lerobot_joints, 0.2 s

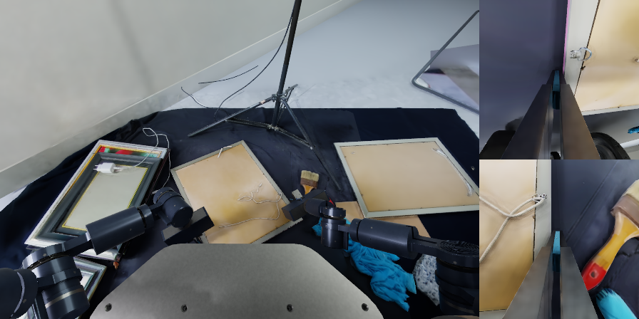R joints 130 -82 -7 43 13 -24 -120, 584 -229 21, 52 18 -83, 47 -88 10, 0. L joints -107 -99 144 -53 -24 66 -75, 408 140 18, -14 -22 -96, 50 -86 12, 0. Torso joints 18. Base. Camera 152 -1 904, 59 -1 -81, 0 -100 1
{"right_j1.pos": 129.7, "right_j2.pos": -82.1, "right_j3.pos": -7.1, "right_j4.pos": 42.8, "right_j5.pos": 12.9, "right_j6.pos": -24.2, "right_j7.pos": -120.5, "right_grip.pos": 0, "left_j1.pos": -106.7, "left_j2.pos": -99.3, "left_j3.pos": 144.2, "left_j4.pos": -53.2, "left_j5.pos": -24.4, "left_j6.pos": 66.4, "left_j7.pos": -75.2, "left_grip.pos": 0, "t1.pos": 18.0, "forward.pos": 0.0, "left.pos": 0.0, "turn_left.pos": 0.0}

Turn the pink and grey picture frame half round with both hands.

{"right_j1.pos": 129.2, "right_j2.pos": -82.8, "right_j3.pos": -6.7, "right_j4.pos": 40.7, "right_j5.pos": 9.4, "right_j6.pos": -22.4, "right_j7.pos": -119.3, "right_grip.pos": 0, "left_j1.pos": -107.2, "left_j2.pos": -99.5, "left_j3.pos": 144.5, "left_j4.pos": -52.3, "left_j5.pos": -26.1, "left_j6.pos": 65.4, "left_j7.pos": -75.7, "left_grip.pos": 0, "t1.pos": 18.0, "forward.pos": -0.1, "left.pos": 0.1, "turn_left.pos": 0.0}
